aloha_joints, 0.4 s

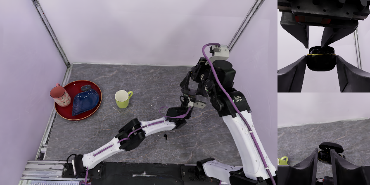R joints 17 72 89 -33 16 13, 369 -226 410, 96 2 -26, -1 -99 -14, 23. L joints -65 157 136 81 -27 49, 360 -232 372, 60 -21 77, -20 -97 -11, 54. Camera -101 24 939, 54 0 -84, 2 -100 1
[-1.139, 2.745, 2.379, 1.414, -0.473, 0.852, 0.65, 0.290, 1.258, 1.556, -0.581, 0.281, 0.226, 0.28]

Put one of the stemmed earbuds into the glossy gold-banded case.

[-1.139, 2.745, 2.379, 1.414, -0.473, 0.852, 0.37, 0.287, 1.284, 1.610, -0.625, 0.276, 0.232, 0.27]
